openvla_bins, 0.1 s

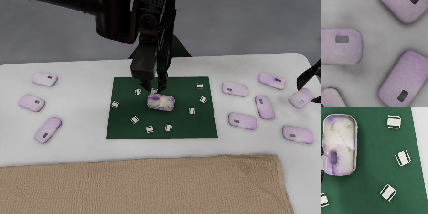R -20 -56 608, -2 59 81, -99 -14 8, 19. L 467 -41 607, 1 46 89, -55 -74 39, 47. Camera 559, -1 -47 -88

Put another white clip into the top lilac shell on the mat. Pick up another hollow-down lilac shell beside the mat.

130 129 127 127 128 128 39 128 128 128 128 128 128 105
